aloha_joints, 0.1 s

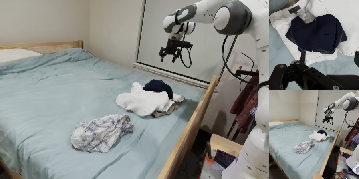R joints -25 29 -20 -82 11 118 -4, 557 -482 354, 11 -9 -99, 66 75 0, 88. Camera 196 563 608, 45 -79 -42, -83 -54 12
[-0.443, 0.510, -0.351, -1.428, 0.198, 2.054, -0.073, 1.00]

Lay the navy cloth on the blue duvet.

[-0.469, 0.573, -0.352, -1.317, 0.214, 1.989, -0.049, 1.00]
